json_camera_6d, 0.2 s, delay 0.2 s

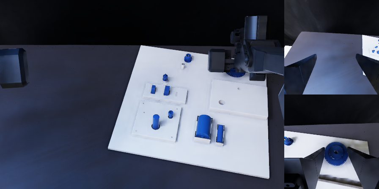R 272 -92 968, 4 -8 100, 100 3 -3, 49. L -284 -49 610, -7 -18 98, 100 -6 6, 86. Camera 723, 0 -65 -76
{"right": {"position": [0.272, -0.092, 0.968], "rotation": [0.029, -0.996, -0.081, 0.999, 0.032, -0.034], "gripper": 0.049}, "left": {"position": [-0.284, -0.049, 0.610], "rotation": [-0.051, -0.982, -0.183, 0.996, -0.064, 0.064], "gripper": 0.086}}

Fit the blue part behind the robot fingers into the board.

{"right": {"position": [0.270, -0.084, 0.977], "rotation": [0.034, -0.996, -0.078, 0.999, 0.037, -0.038], "gripper": 0.049}, "left": {"position": [-0.284, -0.050, 0.609], "rotation": [-0.050, -0.982, -0.184, 0.996, -0.063, 0.065], "gripper": 0.086}}
